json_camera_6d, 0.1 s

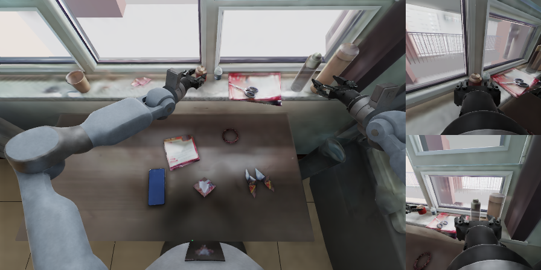R 445 -209 729, -16 -66 73, 98 -16 7, 81. L -9 -277 871, 46 -56 69, 87 45 -21, 50. Camera 906, -1 -43 -91
{"right": {"position": [0.445, -0.209, 0.729], "rotation": [-0.071, -0.734, -0.676, 0.984, -0.163, 0.074], "gripper": 0.081}, "left": {"position": [-0.009, -0.277, 0.871], "rotation": [0.190, -0.698, -0.691, 0.870, 0.446, -0.211], "gripper": 0.050}}

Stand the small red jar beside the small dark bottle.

{"right": {"position": [0.445, -0.209, 0.729], "rotation": [-0.072, -0.735, -0.675, 0.984, -0.164, 0.074], "gripper": 0.080}, "left": {"position": [0.000, -0.280, 0.871], "rotation": [0.183, -0.698, -0.692, 0.872, 0.440, -0.214], "gripper": 0.039}}
